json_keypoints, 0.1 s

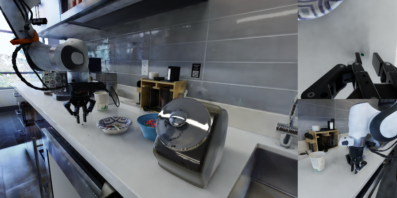R 428 134 26, -2 -2 -100, -95 32 1, 26. Camera -6 -442 280, 86 46 -22, 48 -88 3
{"arm": {"points": [429.6, 135.8, 145.5, 449.4, 126.5, 25.3, 405.9, 141.1, 25.7]}}

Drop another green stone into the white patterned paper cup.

{"arm": {"points": [429.7, 132.0, 139.5, 451.6, 124.1, 19.5, 407.4, 139.3, 19.5]}}
